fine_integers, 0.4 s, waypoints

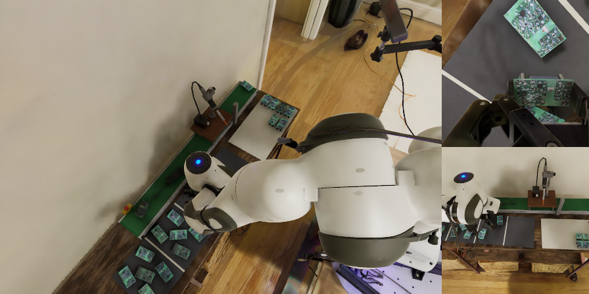R 542 172 50, 5 -7 -100, 81 59 0, 61. Camera 311 430 993, 27 -43 -86, -85 -53 0
54210,17244,5015,13889,27295,-634,6128

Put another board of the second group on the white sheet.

53756,1085,8456,9626,29098,-479,2093
